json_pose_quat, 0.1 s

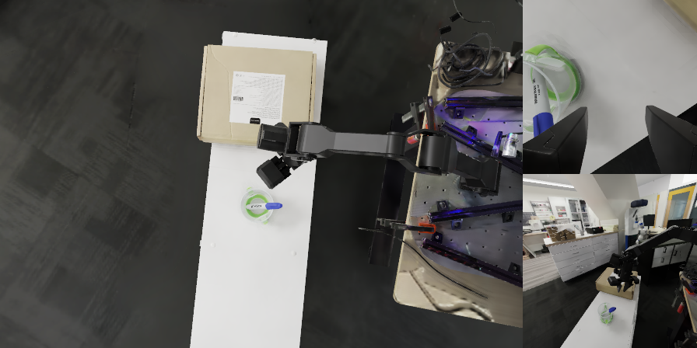R 467 49 142, 15 23 -96, -65 -72 -27, 34. Camera 508 179 1530, 1 -7 -100, -98 -17 0
{"arm": {"position": [0.467, 0.049, 0.142], "rotation": [0.134, -0.926, 0.353, -0.029], "gripper": 0.034}}

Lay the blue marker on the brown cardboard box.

{"arm": {"position": [0.472, 0.104, 0.148], "rotation": [0.157, -0.965, 0.209, -0.021]}}
